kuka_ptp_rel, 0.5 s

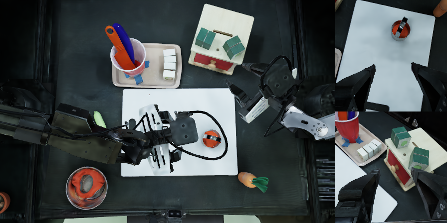R joints 22 -19 54 -75 61 111, 66 -160 175, 68 56 -47, 68 -72 12, 51. L joints -16 7 14 25 38 -46, -83 -4 143, 10 -56 -82, -97 -23 4, 60. Camera -99 17 713, 14 0 -99, -1 -100 0

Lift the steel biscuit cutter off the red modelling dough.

R: PTP_REL {A1 2.14, A2 4.63, A3 -11.55, A4 29.44, A5 -11.53, A6 -32.59}
R: GRIP(42.2)
L: PTP_REL {A1 -10.94, A2 3.60, A3 -0.56, A4 12.63, A5 6.00, A6 -25.93}
L: GRIP(60.4)
